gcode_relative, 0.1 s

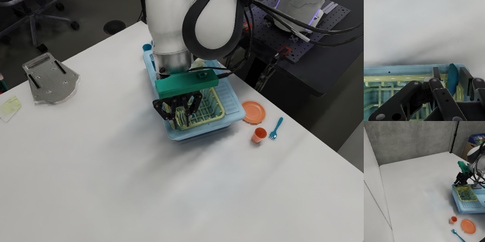R 639 39 139, 22 41 -89, 89 -45 2, 33. Camera 818 228 657, -32 -33 -89, -73 68 1

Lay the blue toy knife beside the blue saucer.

G91 G1 X0.4 Y0.6 Z-1.2 A0.0 B0.0 C0.0 S32.0
